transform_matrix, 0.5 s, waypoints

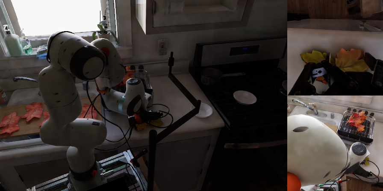R 144 -370 39, 3 -16 -99, 24 96 -14, 78. Camera -635 10 936, 71 -35 -61, -44 -90 1
matrix: -0.969 0.244 0.035 0.144 0.236 0.959 -0.158 -0.370 -0.072 -0.145 -0.987 0.039; gripper: 0.078

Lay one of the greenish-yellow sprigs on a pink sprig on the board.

matrix: -0.970 0.242 0.034 0.144 0.234 0.959 -0.158 -0.371 -0.071 -0.145 -0.987 0.036
